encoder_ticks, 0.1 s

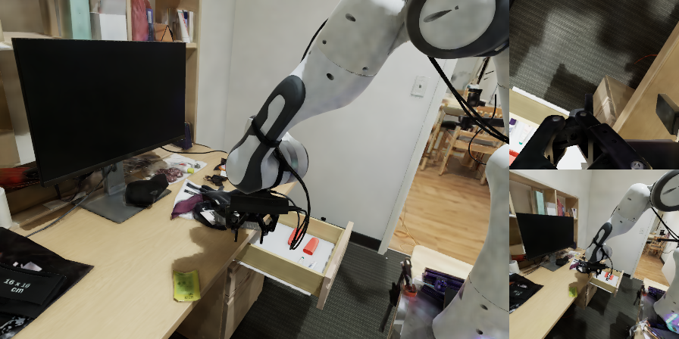R joints 30 31 -27 -129 33 154 33, 521 -8 65, -1 1 -100, 83 55 0, 64. Camera 183 597 597, 45 -79 -42, -83 -54 12
2384,2405,1744,575,2423,3804,2423,64

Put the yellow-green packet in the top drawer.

2426,2420,1745,620,2391,3781,2458,72
